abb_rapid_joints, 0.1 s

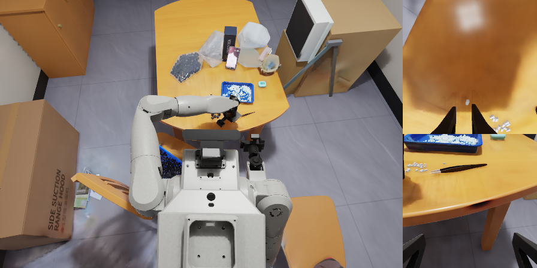R joints 31 -4 -3 126 -4 -25 -1, 454 -255 14, 94 -2 -33, -1 -100 3, 89. L joints 84 13 -106 -83 -47 -54 45, 566 -138 24, 9 -9 -99, 72 70 0, 15. Camera -171 19 1249, 46 2 -89, 3 -100 -1
T_ROB_R: MoveAbsJ [30.5,-4.4,-3.3,126.3,-3.6,-25.3,-0.9], vmax, fine, tool0;
T_ROB_R: g_MoveTo 89.3;
T_ROB_L: MoveAbsJ [83.6,12.9,-105.9,-82.8,-47.3,-54.3,44.8], vmax, fine, tool0;
T_ROB_L: g_MoveTo 15.3;

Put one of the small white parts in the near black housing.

T_ROB_R: g_MoveTo 89.2;
T_ROB_L: MoveAbsJ [83.5,13.0,-105.8,-82.9,-47.7,-54.0,44.7], vmax, fine, tool0;
T_ROB_L: g_MoveTo 14.5;
